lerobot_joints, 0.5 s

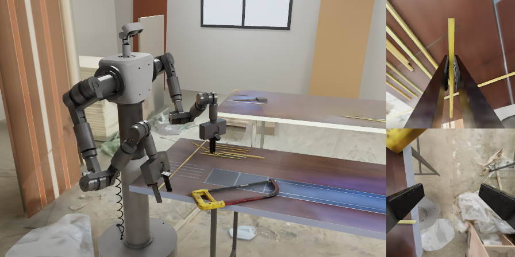R joints 121 -70 -82 -115 22 130 1, 400 -438 59, 27 -1 -96, -1 -100 1, 94. L joints -116 -116 131 -91 0 126 -17, 454 108 53, 0 -1 -100, -50 -87 1, 7. Camera 984 -1680 867, -32 88 -34, 94 34 0
{"right_j1.pos": 120.6, "right_j2.pos": -70.0, "right_j3.pos": -81.9, "right_j4.pos": -114.6, "right_j5.pos": 21.6, "right_j6.pos": 130.3, "right_j7.pos": 1.4, "right_grip.pos": 100, "left_j1.pos": -116.1, "left_j2.pos": -115.7, "left_j3.pos": 131.0, "left_j4.pos": -90.6, "left_j5.pos": 0.0, "left_j6.pos": 126.4, "left_j7.pos": -17.4, "left_grip.pos": 8}

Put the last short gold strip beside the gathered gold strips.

{"right_j1.pos": 120.6, "right_j2.pos": -70.0, "right_j3.pos": -81.9, "right_j4.pos": -114.6, "right_j5.pos": 21.6, "right_j6.pos": 130.3, "right_j7.pos": 1.4, "right_grip.pos": 99, "left_j1.pos": -126.4, "left_j2.pos": -113.4, "left_j3.pos": 123.5, "left_j4.pos": -69.3, "left_j5.pos": -3.5, "left_j6.pos": 111.6, "left_j7.pos": -41.0, "left_grip.pos": 0}
